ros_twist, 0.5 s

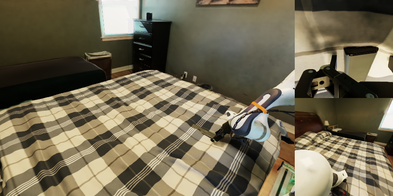R 412 -254 19, 42 8 -90, -16 99 2, 83. Camera 180 543 713, 65 -56 -52, -63 -78 5

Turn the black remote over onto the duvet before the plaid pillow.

twist: {linear: {x: 0.000, y: 0.000, z: 0.000}, angular: {x: -0.01, y: 0.01, z: 0.01}}
gripper: {position: 0.013}
